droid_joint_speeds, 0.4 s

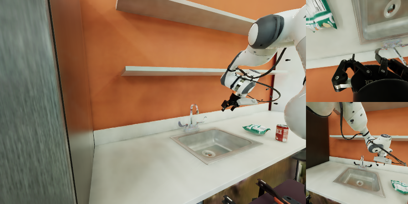R joints -34 28 -4 -102 44 156 -64, 625 -445 292, 56 -9 -82, 19 98 3, 80. Camera -49 456 513, 92 -37 -13, -38 -93 -4

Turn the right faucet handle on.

[0.20, 0.12, 0.05, 0.16, 0.31, 0.03, -0.33, 0.08]
